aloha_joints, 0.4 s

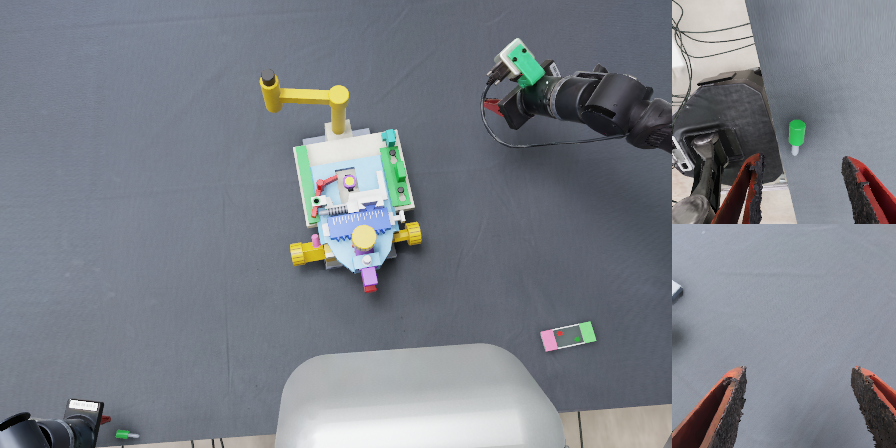R joints 31 131 -84 -23 -45 16, 595 -269 169, 55 34 -77, 59 -80 7, 55. L joints 6 82 -32 -141 -59 41, 127 416 67, -1 -5 -100, 98 -22 0, 44. Camera 169 47 1035, 26 -3 -97, -10 -99 0
[0.103, 1.429, -0.556, -2.455, -1.029, 0.722, 0.44, 0.546, 2.290, -1.467, -0.398, -0.781, 0.282, 0.55]

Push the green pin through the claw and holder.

[0.250, 1.568, -0.639, -2.268, -1.014, 0.596, 0.45, 0.546, 2.290, -1.467, -0.398, -0.781, 0.282, 0.55]
